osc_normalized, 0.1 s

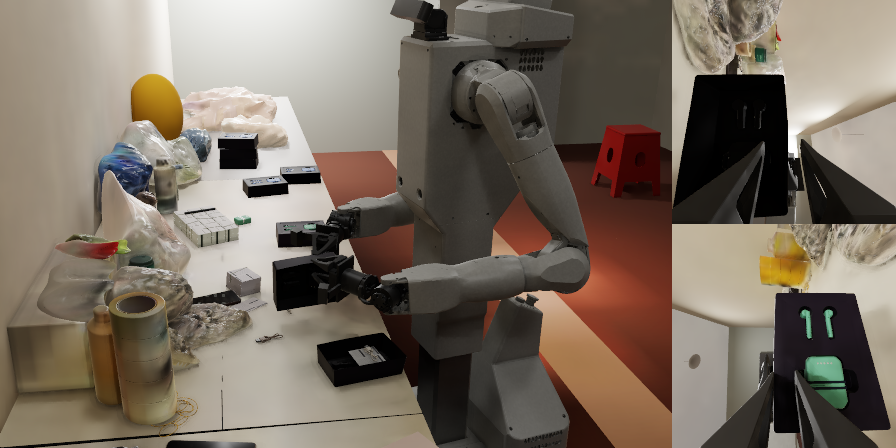R 416 42 171, 63 77 -10, -3 -10 -99, 24. L 440 109 172, 57 -82 9, 1 11 99, 42. Camera 976 1692 897, -33 -88 -34, -94 35 0

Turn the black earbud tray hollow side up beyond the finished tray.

[0.000, 0.000, 0.000, 0.000, 0.000, 0.000, 1.00, -0.003, -0.016, 0.000, 0.008, -0.012, -0.007, 0.07]
